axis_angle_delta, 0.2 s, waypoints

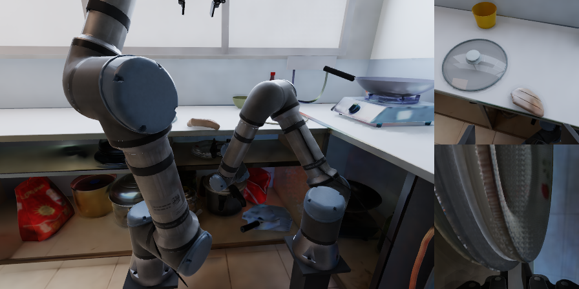R 657 -66 441, 92 -15 -37, 36 -5 93, 17. L 208 110 1073, 62 17 -77, 26 -97 0, 88. Camera -554 122 935, 93 -9 -35, -10 -100 0

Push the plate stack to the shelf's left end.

right position: 0.2 0.8 0.0; rotation: -0.27 0.53 0.81 0.2; gripper: 1.8
left position: 0.0 0.1 0.0; rotation: -0.01 -0.11 0.99 0.6; gripper: 8.8
